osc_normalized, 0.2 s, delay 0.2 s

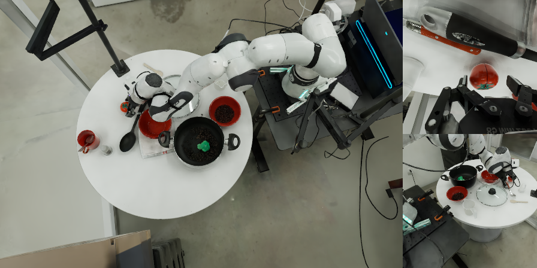R 830 -184 32, 53 -13 -84, 29 96 4, 80. Camera 626 450 1430, -8 -26 -96, -95 31 0

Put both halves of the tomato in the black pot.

[-0.008, -0.002, -0.007, 0.002, 0.003, 0.000, -0.81]
